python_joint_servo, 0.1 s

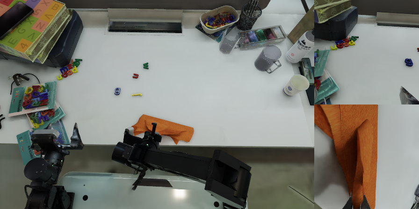R joints 71 109 70 -50 46 -3, 232 -29 52, 67 -24 -70, 68 -20 71, 9. L joints -1 3 0 -6 -2 -1, 243 296 124, 98 -1 -18, -1 -100 4, 88. Camera 13 -31 868, 39 0 -92, 0 -100 0
right.servo_j([1.231, 1.897, 1.224, -0.878, 0.808, -0.055])
right.gripper.move(0.009)
left.servo_j([-0.010, 0.056, 0.008, -0.107, -0.036, -0.026])
left.gripper.move(0.088)

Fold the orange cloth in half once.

right.servo_j([1.243, 1.916, 1.224, -0.869, 0.821, -0.021])
right.gripper.move(0.000)
